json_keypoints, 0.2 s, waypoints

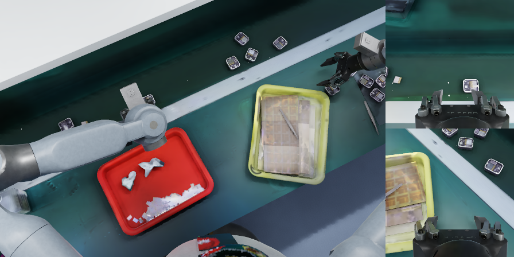R 585 -434 62, 17 42 -89, 93 -38 -1, 70. L 519 171 122, 47 17 -87, 34 -94 0, 56. Camera 123 40 1197, 28 -3 -96, -11 -99 0
{"right": {"points": [564.9, -485.3, 169.1, 543.4, -417.5, 62.5, 626.5, -451.5, 61.9]}, "left": {"points": [462.7, 150.9, 226.1, 532.0, 135.5, 122.2, 505.9, 207.0, 122.1]}}

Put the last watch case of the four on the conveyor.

{"right": {"points": [547.0, -517.5, 165.2, 526.5, -448.8, 59.0, 609.5, -482.9, 58.8]}, "left": {"points": [462.8, 150.9, 226.1, 532.1, 135.3, 122.1, 505.9, 207.2, 122.0]}}
